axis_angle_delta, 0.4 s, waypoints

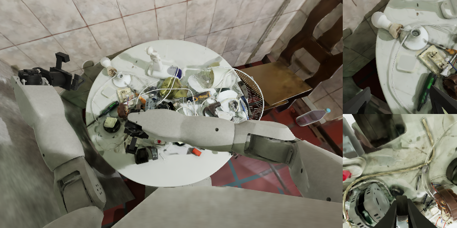R 357 201 150, 6 12 -99, 24 96 13, 13. L 590 484 248, 56 -24 -79, -40 -92 0, 72. Base. Head 0 69. Camera 160 58 914, 35 -1 -94, -1 -100 0

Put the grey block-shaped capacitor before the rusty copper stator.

right position: 0.4 4.8 -4.3; rotation: 0.23 -0.13 -0.97 2.8; gripper: 0.9
left position: 0.0 0.0 0.0; gripper: 7.2
base: 0.0 0.0 0.0
